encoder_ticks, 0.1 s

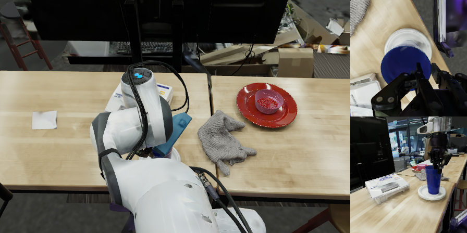R joints 27 -48 28 -159 18 115 -42, 188 256 152, 6 -2 -100, -99 16 -6, 25. Camera -212 1 908, 58 25 -78, 41 -91 0
2357,1503,2361,236,2254,3361,1568,25

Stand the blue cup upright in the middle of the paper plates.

2354,1497,2354,265,2245,3335,1566,35
